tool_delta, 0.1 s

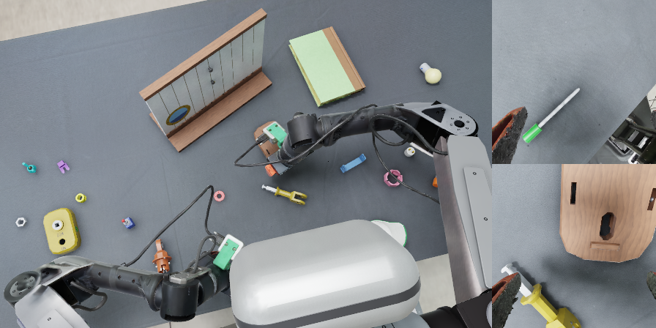R 103 972 268, -7 100 2, 81 5 59, 89. L -29 918 9, 38 89 25, 82 -21 -53, 89. Camera 1029, 0 96 27, 100 0 0

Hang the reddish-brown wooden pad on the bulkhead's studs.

R551504506495495507500
